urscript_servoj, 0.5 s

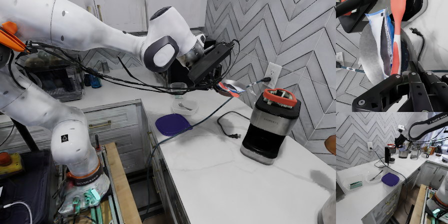R joints -1 -28 -9 -140 -9 152 -85, 547 -103 286, 62 -14 -77, -77 11 -63, 5. Camera 118 -553 593, 35 74 -57, 90 -44 -2
servoj([-0.0216, -0.4884, -0.1554, -2.4380, -0.1569, 2.6547, -1.4879])
rq_move(241)

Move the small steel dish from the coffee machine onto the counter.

servoj([-0.0014, -0.4284, -0.1959, -2.6540, -0.1505, 2.9613, -1.5100])
rq_move(255)
